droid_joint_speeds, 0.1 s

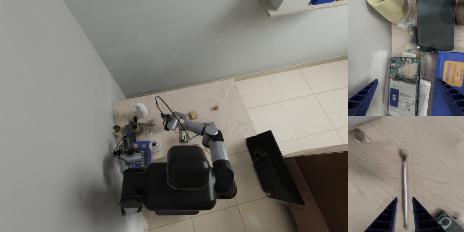R joints -72 -16 71 -65 -60 68 -66, 410 41 40, 17 17 -97, 69 -73 0, 27. L joints 25 12 6 -141 -7 86 87, 216 401 87, 37 40 -84, 18 -92 -36, 103. Camera 65 31 1279, 33 -2 -94, -2 -100 1

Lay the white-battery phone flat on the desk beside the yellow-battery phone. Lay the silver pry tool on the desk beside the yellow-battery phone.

[0.00, 0.00, 0.00, 0.00, 0.00, 0.00, 0.00, 0.75, -0.13, 0.03, 0.00, 0.15, 0.00, 0.06, 0.02, 0.17]
